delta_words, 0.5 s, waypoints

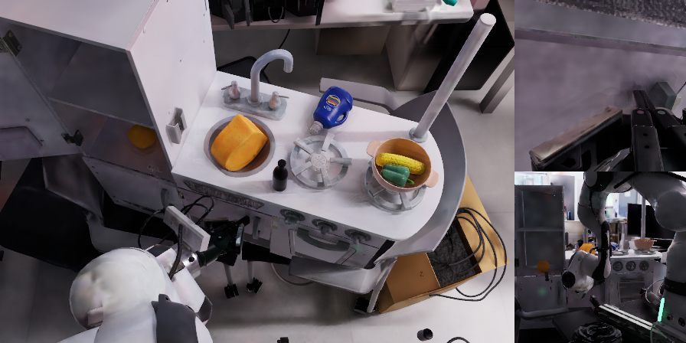R -32 1039 385, 72 29 63, 69 -35 -63, 0. Camera 904, 0 89 45, 100 0 0

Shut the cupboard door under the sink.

R left 1 up 7 away 2 ccw 1 tipleft 1 open 1
